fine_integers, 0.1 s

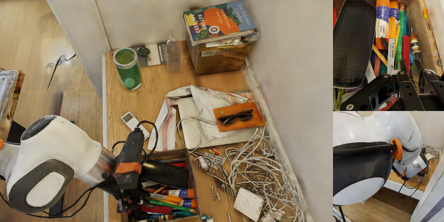R 663 -311 127, 52 -34 -79, -11 -94 33, 17. Camera 720 -371 769, 3 46 -89, 100 -7 0
66298,-31133,12669,26763,-147,7817,1698

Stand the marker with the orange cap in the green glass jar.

61540,-27415,13756,27275,-1942,8317,2165
